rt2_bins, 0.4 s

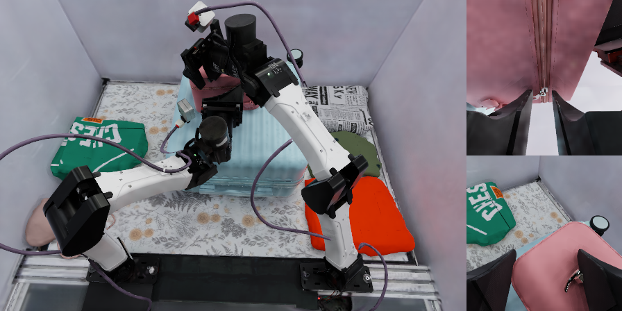R 444 106 394, 57 79 -24, 82 -54 15, 74. L 399 -6 342, 100 -2 9, -9 2 100, 25. Camera -97 -3 847, 51 0 -86, 3 -100 1

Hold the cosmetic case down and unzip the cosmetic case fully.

0 128 128 128 128 128 128 161 129 130 128 125 128 129 196
